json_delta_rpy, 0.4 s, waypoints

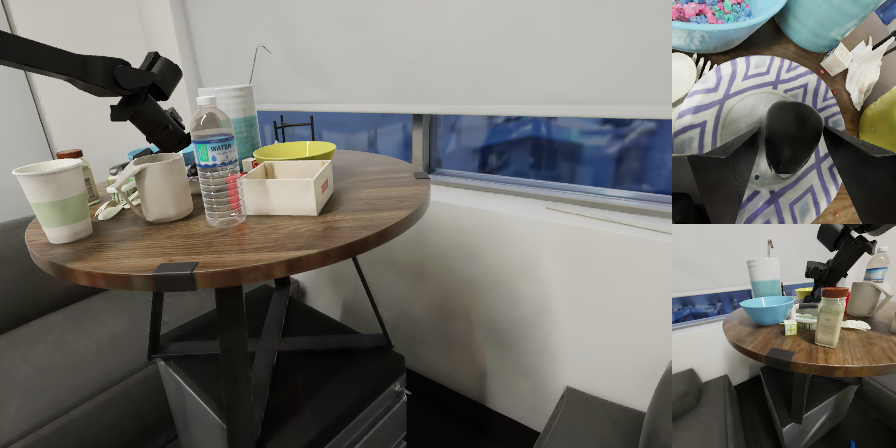R 644 96 42, 63 9 -77, 61 -68 41, 58. Camera 129 -611 229, 76 54 -37, 56 -82 -6

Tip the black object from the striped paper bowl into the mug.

{"arm": {"position": {"x": -7.4, "y": -0.8, "z": 11.1}, "rotation": {"roll": -0.2, "pitch": 0.0, "yaw": -0.3}, "grip": 0.69}}
